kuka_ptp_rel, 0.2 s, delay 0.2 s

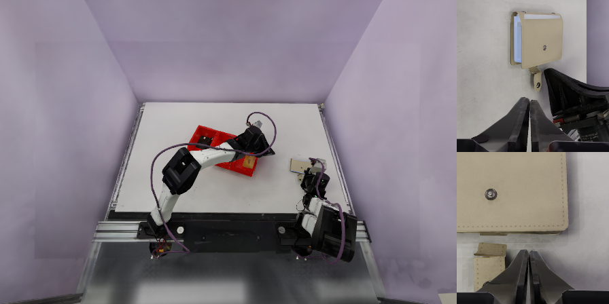R joints -21 62 3 28 -6 -4, 253 -381 26, 83 -20 -51, -23 -97 0, 0. L joints -51 124 93 -2 9 -62, 332 -196 138, 40 -75 -53, -11 -61 78, 0. Camera -169 13 969, 52 0 -86, 0 -100 0

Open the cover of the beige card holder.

R: PTP_REL {A1 0.83, A2 2.11, A3 1.38, A4 0.81, A5 0.91, A6 0.47}
